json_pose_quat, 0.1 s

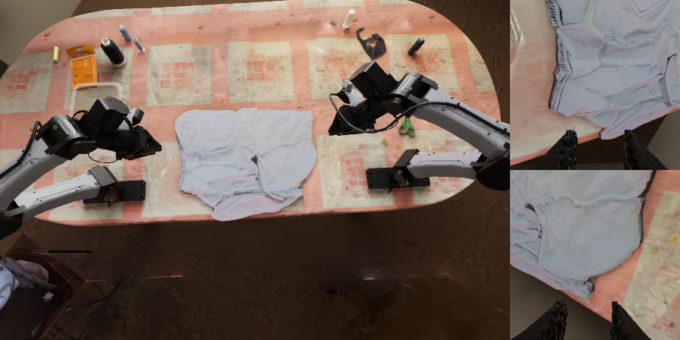R 111 -235 177, -10 51 -85, 13 -84 -52, 30. L 84 283 182, 6 -53 -85, 10 -84 53, 30. Camera -209 4 1010, 25 0 -97, -5 -100 -1
{"right": {"position": [0.111, -0.235, 0.177], "rotation": [0.269, -0.960, -0.075, 0.030], "gripper": 0.030}, "left": {"position": [0.084, 0.283, 0.182], "rotation": [0.277, 0.959, 0.058, 0.016], "gripper": 0.030}}

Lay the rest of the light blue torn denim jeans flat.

{"right": {"position": [0.113, -0.233, 0.179], "rotation": [0.272, -0.959, -0.075, 0.028]}}
